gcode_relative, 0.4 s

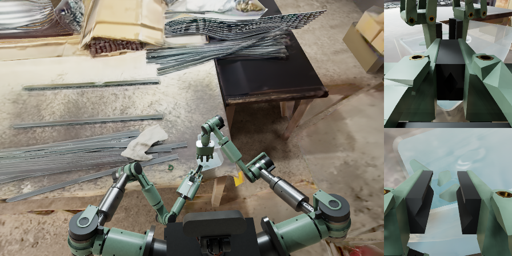R 477 -36 56, -1 0 -100, -5 -100 0, 20. L 415 -3 79, 85 -51 -12, -51 -86 1, 0. Camera -117 48 1321, 55 -1 -84, -6 -100 -2

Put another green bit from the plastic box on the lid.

T1 G91 G1 X-0.7 Y0.1 Z-16.2 A-0.2 B0.0 C0.1 S3.1
T2 G91 G1 X-0.1 Y0.8 Z-2.3 A0.7 B0.7 C-0.1 S0.0
